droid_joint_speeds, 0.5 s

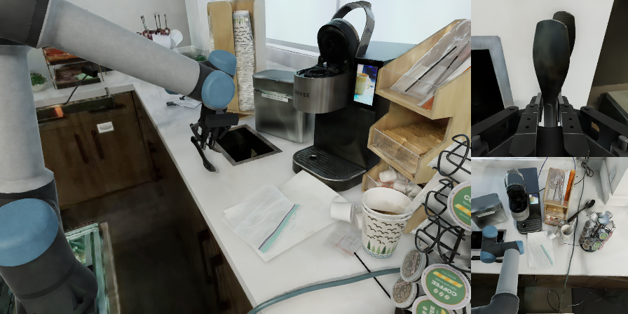R joints -172 -78 110 -115 -70 -262, 461 282 69, -16 32 -93, -99 0 17, 17. Camera 208 -551 488, 34 81 -48, 90 -42 -8

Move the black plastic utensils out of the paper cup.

[-0.01, 0.01, 0.00, -0.01, 0.00, -0.01, 1.00]
